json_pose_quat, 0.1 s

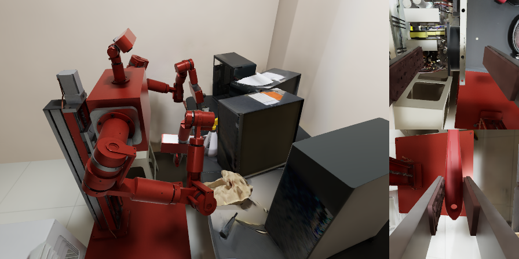R 193 -75 120, -15 34 -93, 99 -1 -16, 18. L 362 354 126, 18 2 -98, 11 -99 0, 63. Camera 176 -795 776, 11 82 -56, 99 -13 0
{"right": {"position": [0.193, -0.075, 0.120], "rotation": [0.178, -0.706, -0.682, -0.066], "gripper": 0.018}, "left": {"position": [0.362, 0.354, 0.126], "rotation": [0.005, -0.995, -0.052, -0.090], "gripper": 0.063}}

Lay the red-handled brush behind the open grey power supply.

{"right": {"position": [0.188, -0.069, 0.122], "rotation": [0.176, -0.704, -0.684, -0.067], "gripper": 0.000}, "left": {"rotation": [0.004, -0.995, -0.052, -0.090]}}
